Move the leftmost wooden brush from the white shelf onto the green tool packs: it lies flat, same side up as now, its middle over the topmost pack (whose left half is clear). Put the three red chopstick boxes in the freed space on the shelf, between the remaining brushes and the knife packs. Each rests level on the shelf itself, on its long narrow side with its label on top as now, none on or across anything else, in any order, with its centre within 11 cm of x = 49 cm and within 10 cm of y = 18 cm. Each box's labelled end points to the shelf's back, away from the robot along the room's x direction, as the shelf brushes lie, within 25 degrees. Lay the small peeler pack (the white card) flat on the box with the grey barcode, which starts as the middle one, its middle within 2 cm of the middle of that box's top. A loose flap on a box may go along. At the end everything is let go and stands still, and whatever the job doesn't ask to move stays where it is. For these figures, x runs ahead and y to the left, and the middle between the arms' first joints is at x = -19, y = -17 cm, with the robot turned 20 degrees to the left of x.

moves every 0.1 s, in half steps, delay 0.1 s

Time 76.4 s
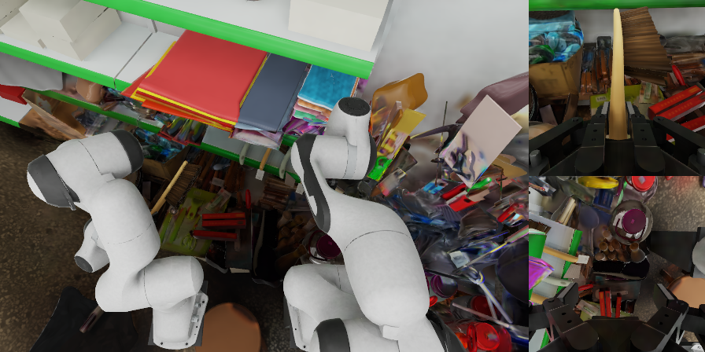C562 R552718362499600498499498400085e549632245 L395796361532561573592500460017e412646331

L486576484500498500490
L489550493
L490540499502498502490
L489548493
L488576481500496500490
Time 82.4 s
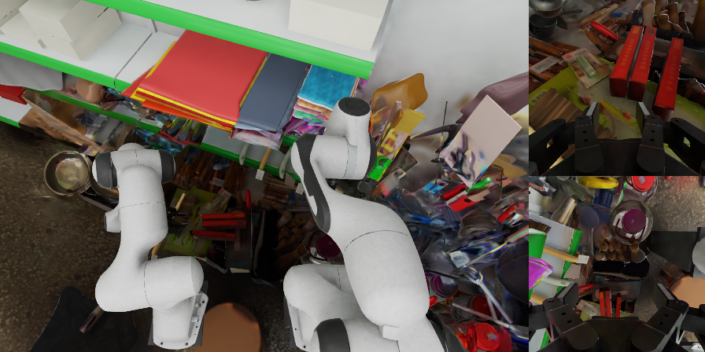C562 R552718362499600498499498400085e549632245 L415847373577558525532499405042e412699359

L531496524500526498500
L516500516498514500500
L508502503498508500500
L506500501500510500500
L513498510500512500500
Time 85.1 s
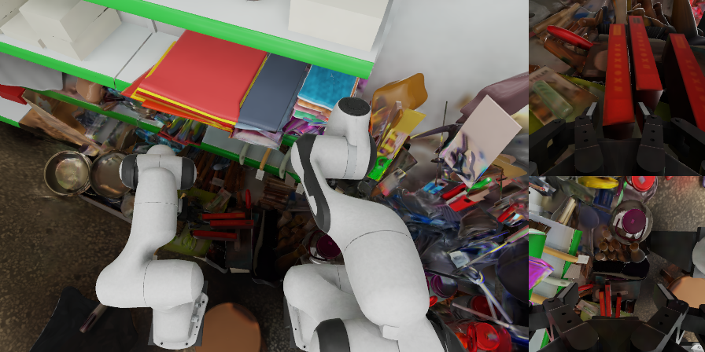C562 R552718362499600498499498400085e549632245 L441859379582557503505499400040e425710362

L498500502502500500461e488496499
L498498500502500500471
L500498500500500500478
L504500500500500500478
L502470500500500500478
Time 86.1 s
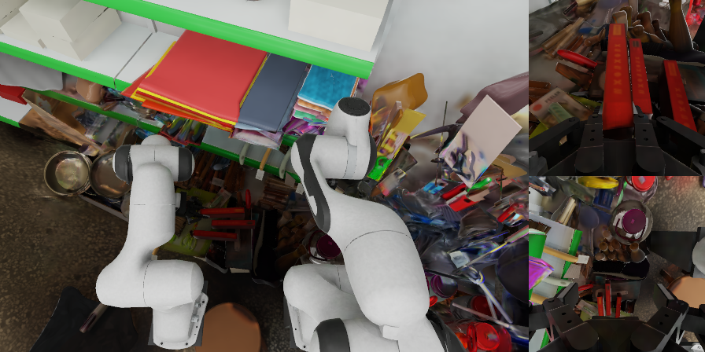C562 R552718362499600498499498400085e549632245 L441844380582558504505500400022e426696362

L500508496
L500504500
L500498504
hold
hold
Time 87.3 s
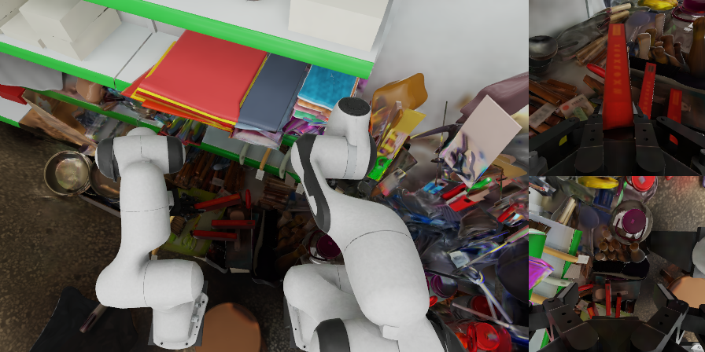C562 R552718362499600498499498400085e549632245 L437826381578557525531500405022e424676356

L486412500500464500490
L484412498500466500490
L484412500500466502490
L484410502498464502490
L486410504498464502490e505410411
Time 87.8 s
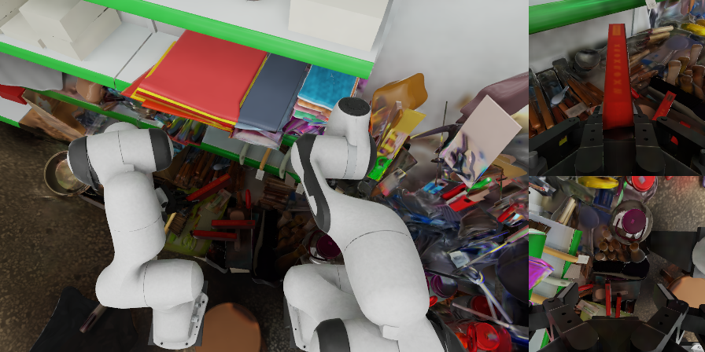C562 R552718362499600498499498400085e549632245 L433802382565557550561500421022e424653341

L488412503500466502490e508416402
L494416519500466502490
L502420534500464500490
L521450552498476500490
L529478559498486502490
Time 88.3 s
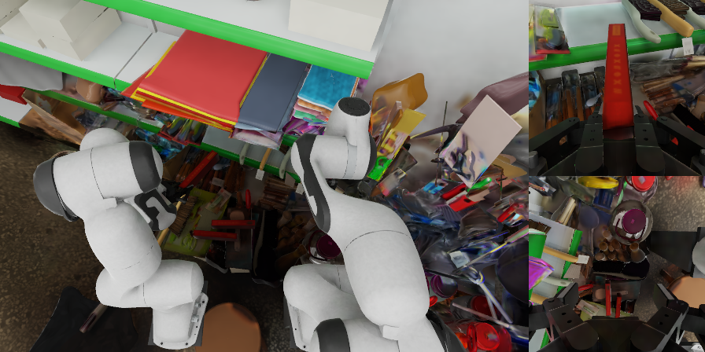C562 R552718362499600498499498400085e549632245 L431780388546557568583500444022e427634319

L526494565498488500490
L526500565498492500490
L530506563500496502490
L528514563
L517510538
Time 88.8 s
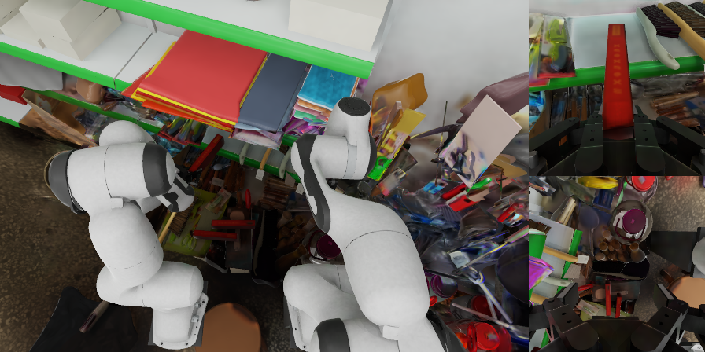C562 R552718362499600498499498400085e549632245 L439778404541557571587500450022e433635321

L517506538498498500490
L520504548
L535510568498496500490
L523510541
L517508536
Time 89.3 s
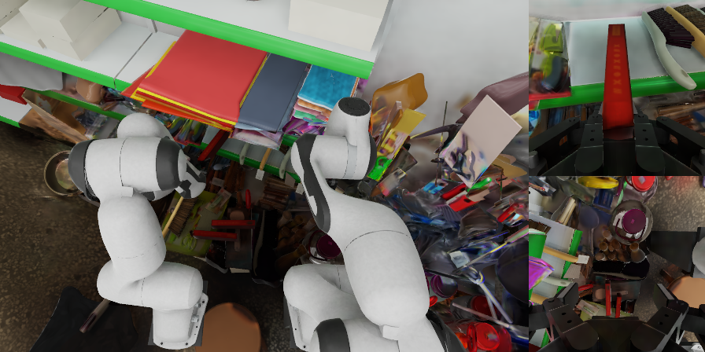C562 R552718362499600498499498400085e549632245 L444779416540557572587500451022e436639328

L518504546
L528508565500498500490
L524512543
L516512528
L509510525
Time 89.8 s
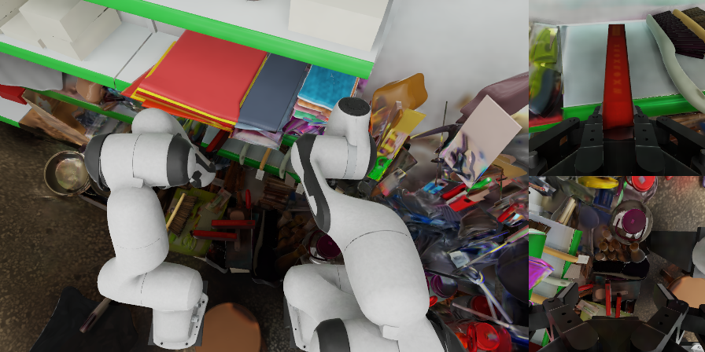C562 R552718362499600498499498400085e549632245 L450781428539557572588500452022e440644334

L514512531
L513514525
L510510519498498502490
L508506515
L510506513
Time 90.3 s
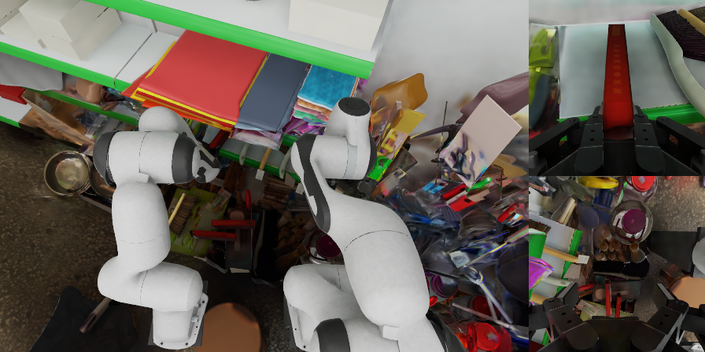C562 R552718362499600498499498400085e549632245 L453784434539558572588500453022e441648338

L508506513
L504508514
L503506510
L502506502
L502506500
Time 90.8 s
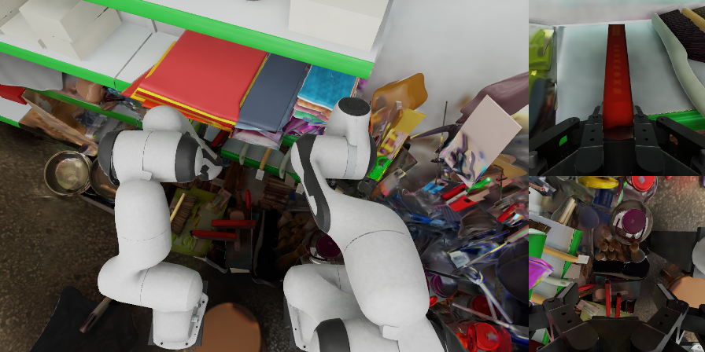C562 R552718362499600498499498400085e549632245 L454785437538558572588500453022e442649339

L502506498500498500514
L502506498500498500514
L502506498500500500514
L500504500500500500506
hold
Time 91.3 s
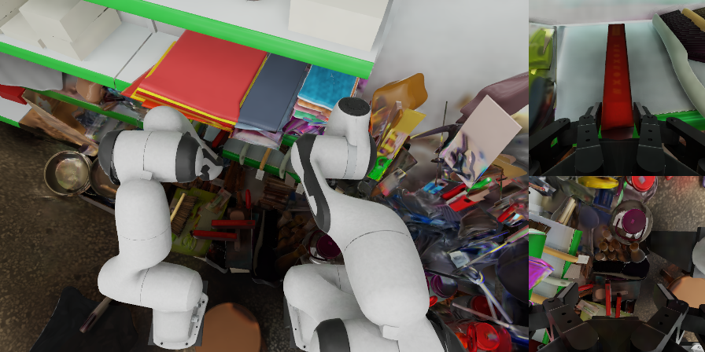C562 R552718362499600498499498400085e549632245 L455785437538557573589500454036e442650339

hold
hold
hold
L487496473
L473492447
L473486445
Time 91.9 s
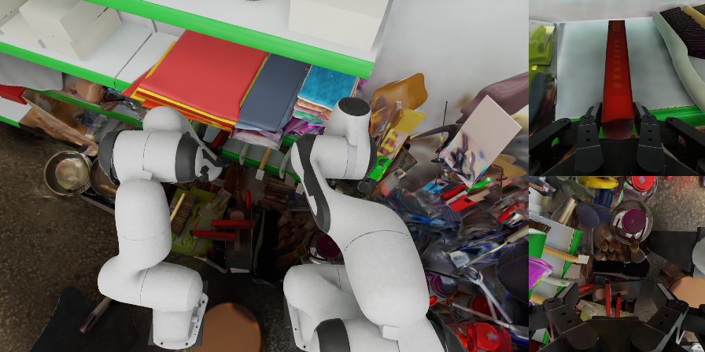C562 R552718362499600498499498400085e549632245 L453786433538558572589500454035e442649339

L473488447502504500500
L475498445500506500500
L468500433500506498500
L478494456
L483512464500512500500
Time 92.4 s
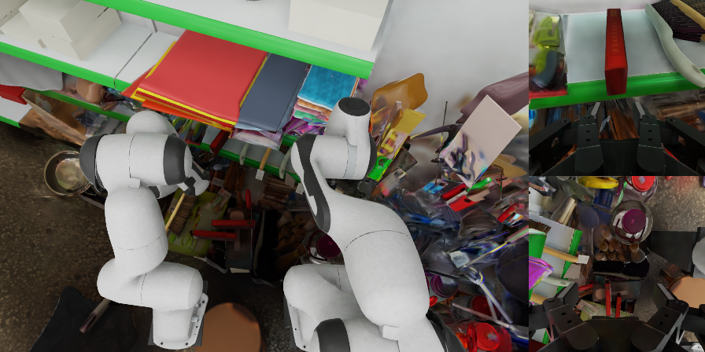C562 R552718362499600498499498400085e549632245 L445785419540558571587500452035e437644334

L485534458500520500500
L473546445500524498500
L478526466502514498500
L489524475500516498500
L492536467500522500500
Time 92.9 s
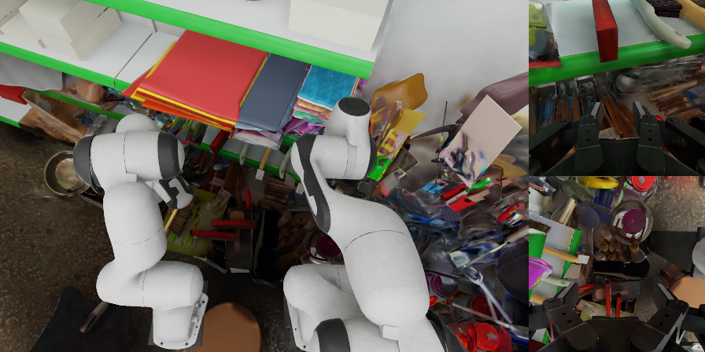C562 R552718362499600498499498400085e549632245 L440792409550557565579500439035e432647337

L478554452498526498500
L470552453500526498500
L479546458500526500500
L481546460500524500500
L480548456500526498506
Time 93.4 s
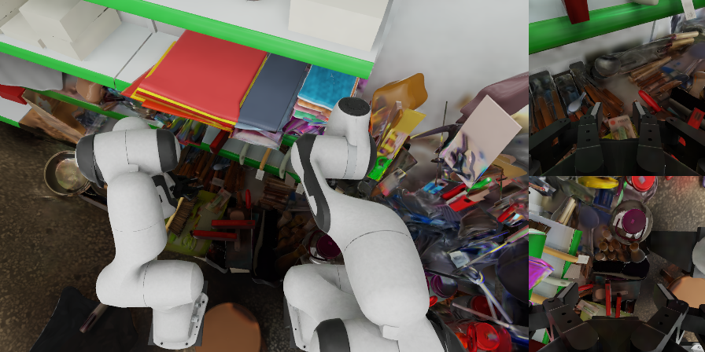C562 R552718362499600498499498400085e549632245 L435805397563558551563500422035e427656345

L476548457500526498506
L476546457500524498500
L480546456500526498500
L480548456500526498500
L477548459500526500500
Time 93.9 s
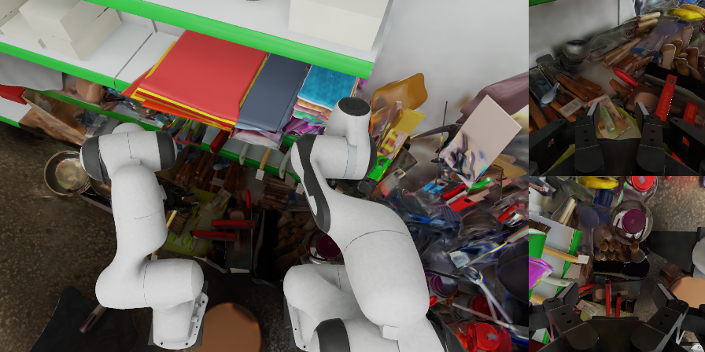C562 R552718362499600498499498400085e549632245 L429818385574558535543500410041e421669352

L476548457500526500500
L478546456500526498500
L477546459500524498500
L476548457500524498500
L476548457498526498500
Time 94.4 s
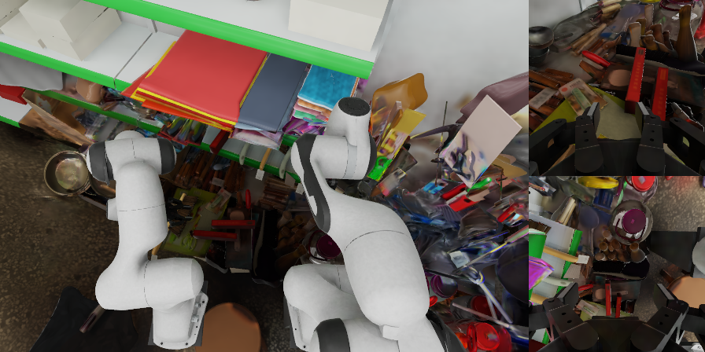C562 R552718362499600498499498400085e549632245 L423831373580558517521500402041e417683357

L481542460498524498500
L487526477500514500500
L490518481500510500505
L489518479500512500505
L487524477500512498500
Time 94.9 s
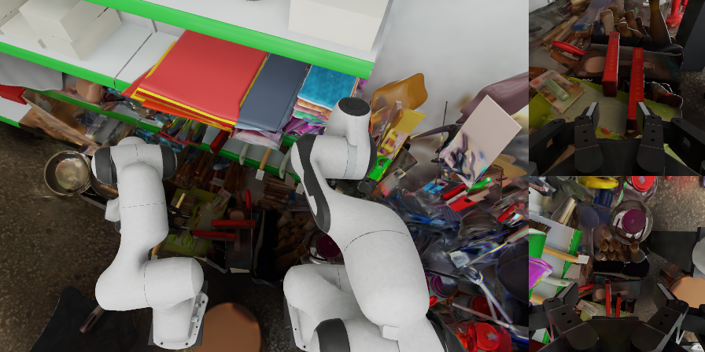C562 R552718362499600498499498400085e549632245 L419840366581558504504500400044e415693359

L492520483500510498500
L492512487500508500500
L493508491498506500500
L495510489498506500500e490508497
L495510489e488510498
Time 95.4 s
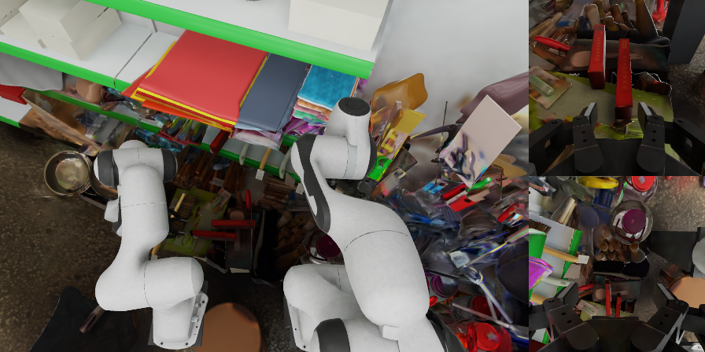C562 R552718362499600498499498400085e549632245 L417844362582558497497500400046e414698359

L495510491500504500500
L495508491500506500500
L500506496
hold
hold
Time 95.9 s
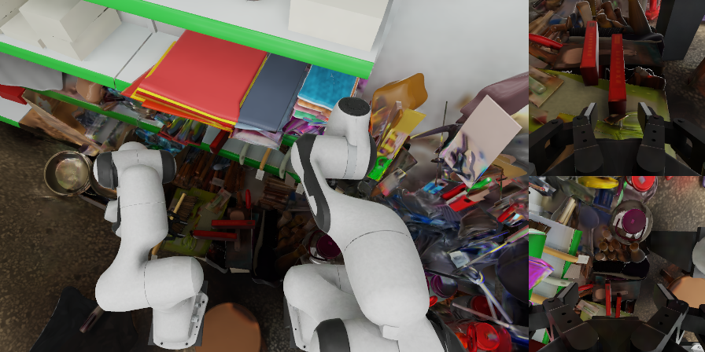C562 R552718362499600498499498400085e549632245 L416846360581558494493500400046e413700359

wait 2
L522518497
L544538497
L538536497
L536536500
L537534505
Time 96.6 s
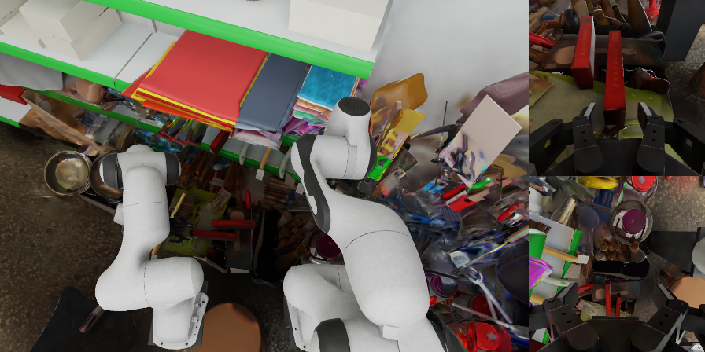C562 R552718362499600498499498400085e549632245 L424852359581558493493499400046e415704360

L534532500
L530530496
L525522503e496514499
L519516504502498500460e492510497
L508512501500498500460
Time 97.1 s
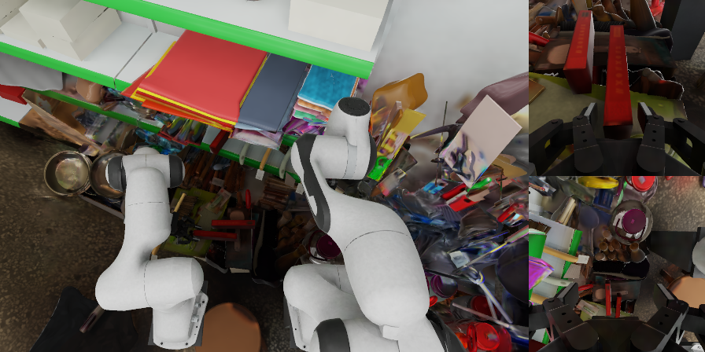C562 R552718362499600498499498400085e549632245 L432859359581558494493500400044e417708361

L494500501500498500460
L497498504500500498467
L502498502500500498476
L502498502500500498479
L500470498500500500479
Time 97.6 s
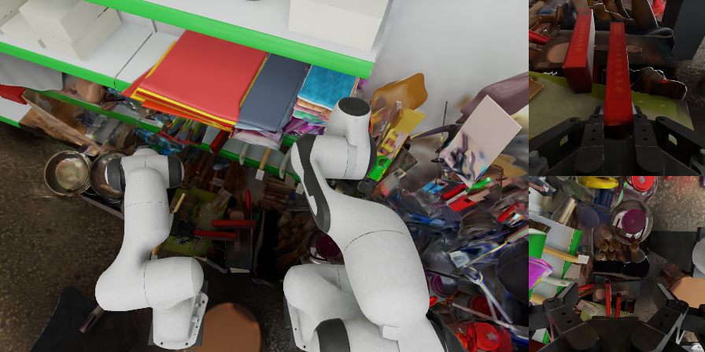C562 R552718362499600498499498400085e549632245 L432859359582558494493500400020e416707360

L500442500500500500479
L500416500
L502414500
L501452496e497452494
L500486496e491484495
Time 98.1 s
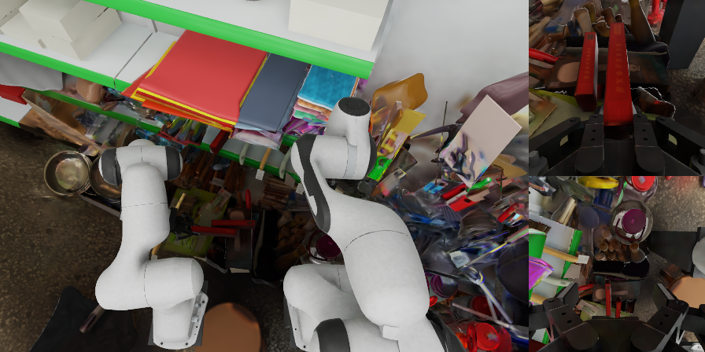C562 R552718362499600498499498400085e549632245 L432844359582558494493500400020e418695360

L500508498
L500504500
hold
hold
hold
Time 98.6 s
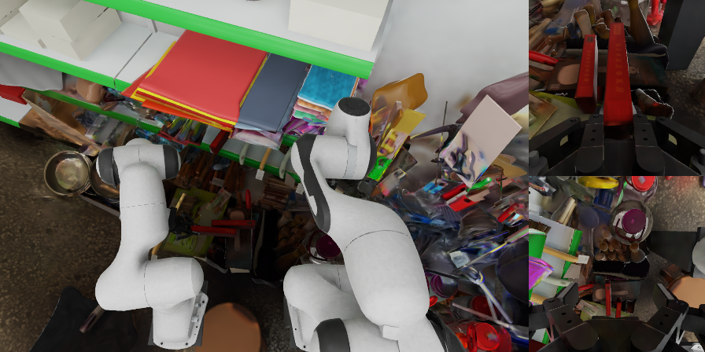C562 R552718362499600498499498400085e549632245 L432844359582558494493500400020e417693359

hold
L491470511500486500490
L485442522500474500490
L477418529502466500490
L479418529502464500490
L482424530502464500490
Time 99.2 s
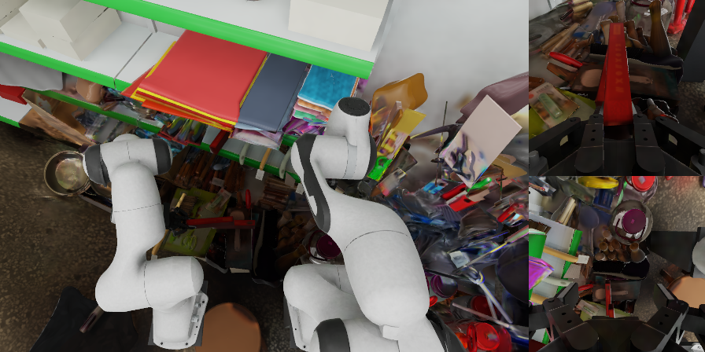C562 R552718362499600498499498400085e549632245 L428832364581558510513499401020e414681356

L484422530500466500490
L480420531500466500490
L480420531500464500490
L479422529500464502490
L480424531500464502490e503422441
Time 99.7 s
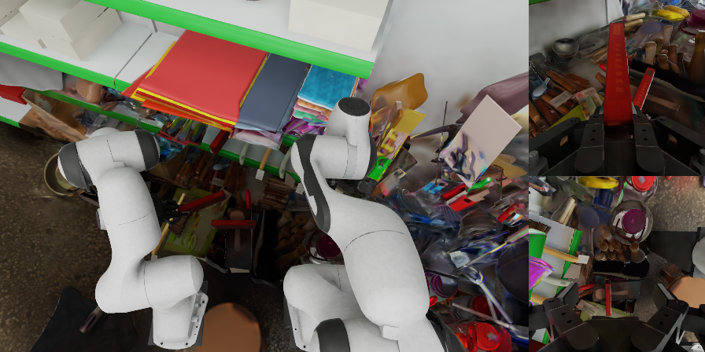C562 R552718362499600498499498400085e549632245 L423811372574557536545499411020e413661345

L480422533500464502490e508424435
L478422531500464500490
L480422531500464500490
L482424534500466502490
L492430551500466502490
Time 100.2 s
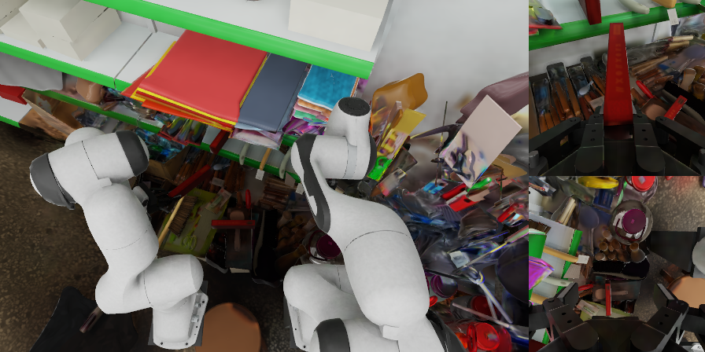C562 R552718362499600498499498400085e549632245 L416790381557557559572499430020e416643329

L500434568500466500490
L515462575500476500490
L523484568498486502490
L522498566498490502490
L523502568500492502490
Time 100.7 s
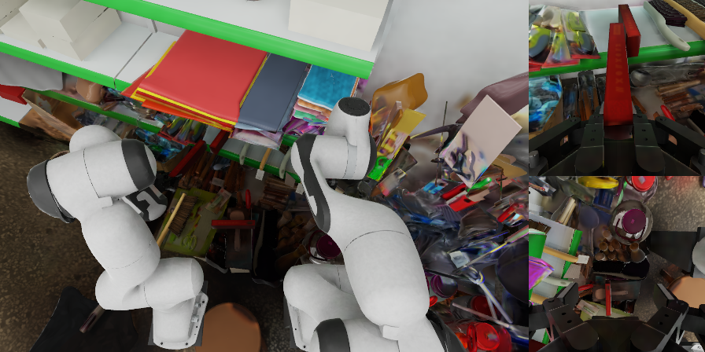C562 R552718362499600498499498400085e549632245 L419778398543557570585500447020e424635320

L528506567
L530514565498496500490
L515508540
L515504540
L520506550502496500490
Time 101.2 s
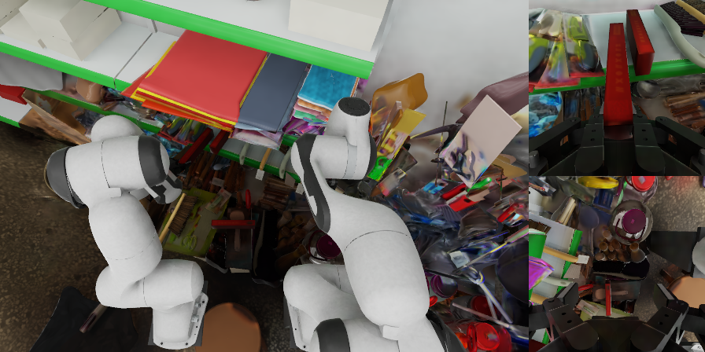C562 R552718362499600498499498400085e549632245 L426779412541558571587500450020e428639326

L533510570
L524512543
L515508538
L514504549500496500490
L530508567
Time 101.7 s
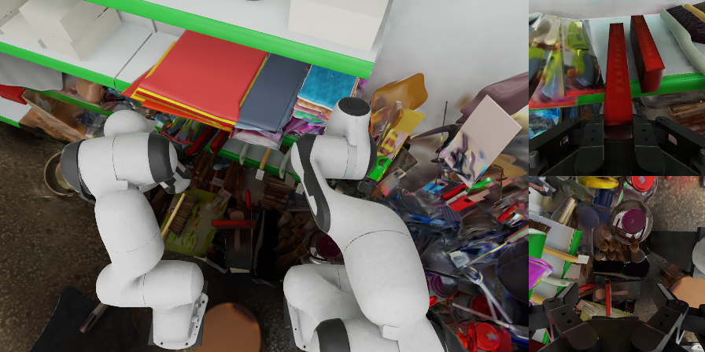C562 R552718362499600498499498400085e549632245 L431780424540557572587500452020e431642332

L526510545
L512512531
L505510528500496500490
L514514533
L517514526
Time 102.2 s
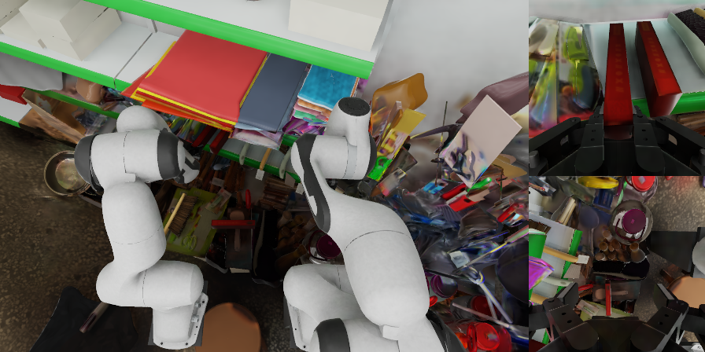C562 R552718362499600498499498400085e549632245 L436782434539557572588500453020e433647337

L508510519
L504514516
L506516515
L508516513
L507518511
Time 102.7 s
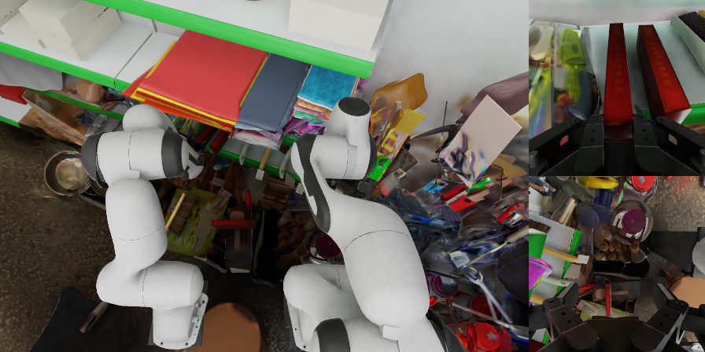C562 R552718362499600498499498400085e549632245 L438783439539557573588500453020e434649339

L507518505
L504520501
L502524498
L502524498498498500515
L502524498498498500515
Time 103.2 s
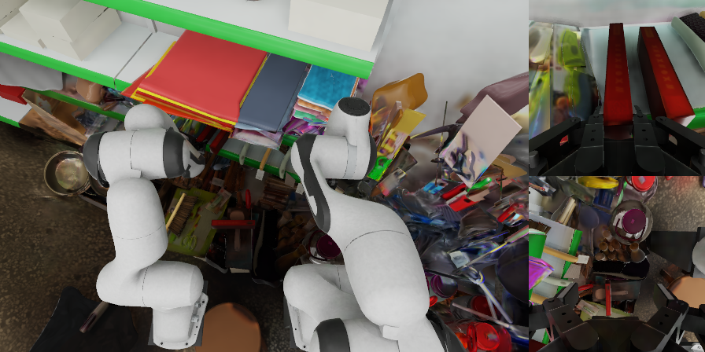C562 R552718362499600498499498400085e549632245 L439783441539556573588500453020e435650340

L501524496496500502515
L502514498498500502508
hold
hold
hold
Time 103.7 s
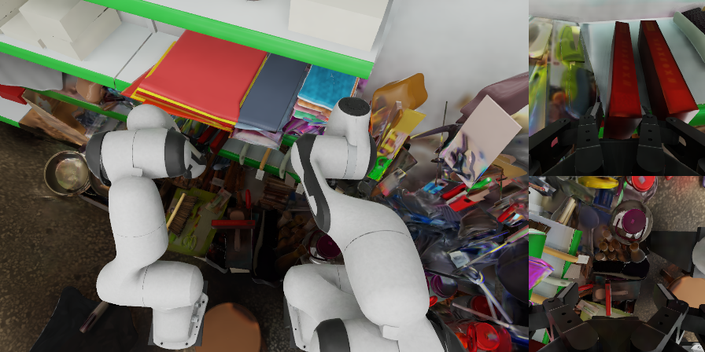C562 R552718362499600498499498400085e549632245 L439785440538557573589500454035e435651341

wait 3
L487490475
L474478451
L476474453
L478472454
L480478450
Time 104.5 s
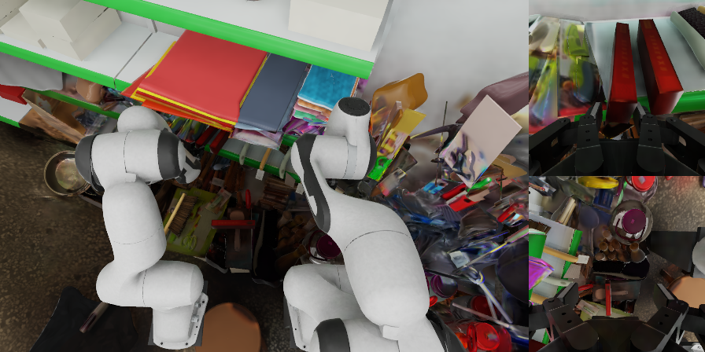C562 R552718362499600498499498400085e549632245 L435782433537558573589501454035e433646336

L474474435
L479490432498504500500
L492514435494504501500
L500526437494504501500
L503532445494504503500
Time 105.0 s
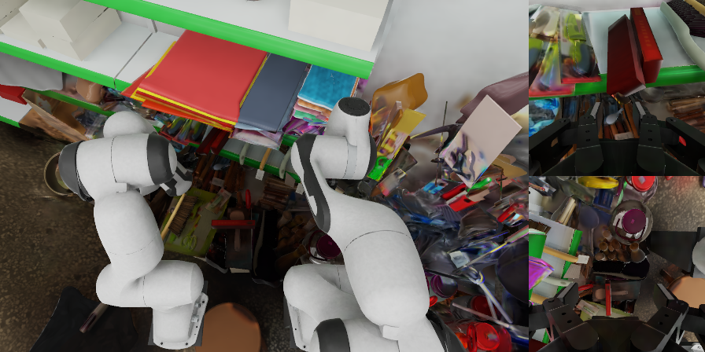C562 R552718362499600498499498400085e549632245 L430782416538561570588500453035e431641330

L506538449495504505500
L510546452493506505500
L512556464491506505500
L513560474489506505500
L513564478489506507500
